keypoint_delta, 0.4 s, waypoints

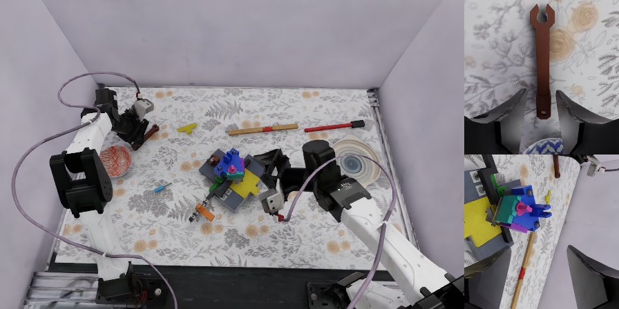R 72 688 307, -86 46 23, -31 -82 48, 65. L -348 875 518, 30 88 38, 78 0 -62, 35. Camera 909, 0 89 46, 100 0 0

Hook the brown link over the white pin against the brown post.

R500500500499496502501504498 L509512506502499501495498506
